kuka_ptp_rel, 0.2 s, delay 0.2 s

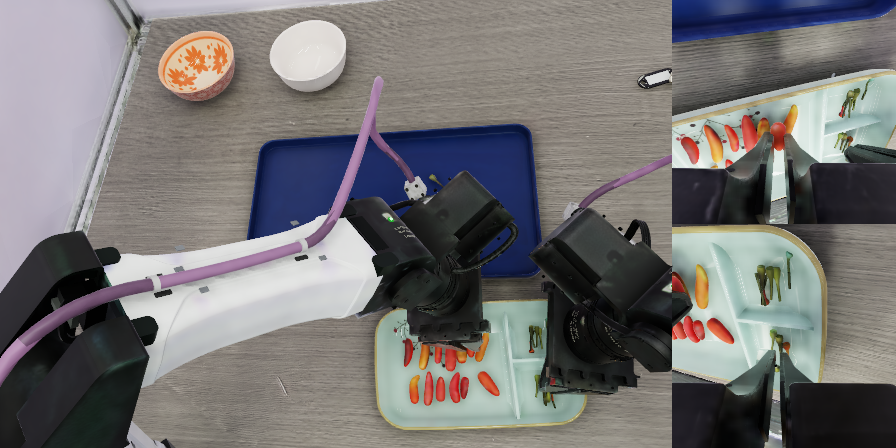R joints 46 87 46 -31 -5 49, 163 -72 33, 15 29 -95, -1 -96 -29, 4. L joints -49 102 63 -33 2 -51, 205 13 32, 17 -25 -95, 0 -97 26, 9. Camera 0 0 704, 44 22 -87, 10 -97 -20

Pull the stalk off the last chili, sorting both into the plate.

R: GRIP(0.0)
L: GRIP(6.9)
